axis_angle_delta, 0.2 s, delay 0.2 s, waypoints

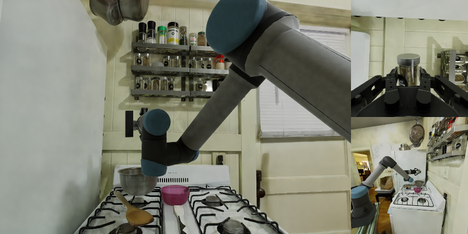R 711 340 309, 100 -5 0, 0 3 100, 41. Camera -61 502 277, 92 -38 9, -38 -92 1

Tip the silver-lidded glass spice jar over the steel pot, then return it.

position: 0.1 -0.1 0.4; rotation: 0.99 -0.17 0.00 1.1; gripper: 0.0
